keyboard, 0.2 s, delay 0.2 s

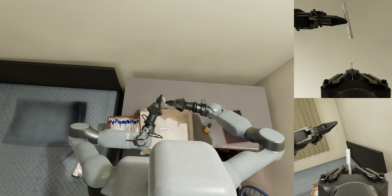R 133 1030 371, -98 7 20, 21 24 95, 9. L 91 915 373, 39 -15 91, -89 18 42, 4. Camera 1289, 1 93 36, 100 -1 0

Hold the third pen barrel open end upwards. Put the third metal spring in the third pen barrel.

R> a2 r7 w4 j2 x9 L> d1 r4 w6 i2 q1 l2 x4
